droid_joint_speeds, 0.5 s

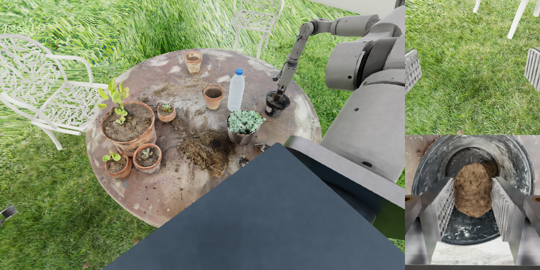R joints -114 20 91 -76 97 65 -45, 393 -762 108, 0 -1 -100, 57 -82 1, 31. L joints 75 104 -95 -78 10 43 -19, 602 450 41, 73 2 -68, 2 -100 -1, 81. Torso joints 154. Base. Head -36 54. Camera 47 -36 777, 45 -35 -82, -59 -81 1

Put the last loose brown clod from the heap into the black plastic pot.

[0.14, 0.12, -0.10, 0.08, -0.11, 0.00, -0.04, 0.64, 0.00, 0.00, 0.00, 0.00, 0.00, 0.00, 0.00, 0.00, 0.000, 0.000, 0.000, 0.000, 0.00, 0.00]
